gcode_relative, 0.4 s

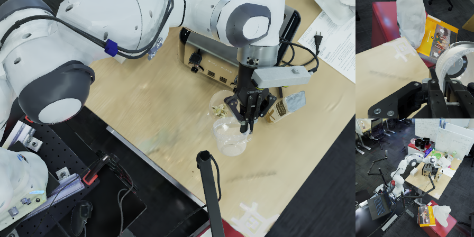R 491 -353 272, -59 -50 -63, -79 52 33, 11. Camera 226 -383 1312, 16 15 -98, 70 -71 0

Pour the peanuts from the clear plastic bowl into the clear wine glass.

G91 G1 X-0.6 Y-4.3 Z-7.8 A-0.6 B-1.4 C-9.9 S10.9
